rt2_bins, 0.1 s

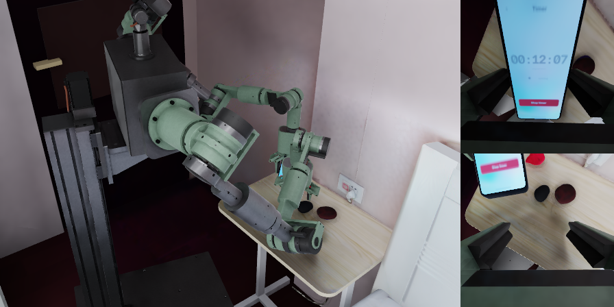R 522 -54 171, 22 30 -93, 75 -66 -4, 75. L 560 86 157, 1 2 -100, 84 -55 -1, 74. Base. Camera -175 -1266 1290, 29 77 -56, 94 -35 0

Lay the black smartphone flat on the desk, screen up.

0 123 141 122 127 126 137 0 128 128 128 128 128 128 51 128 128 128
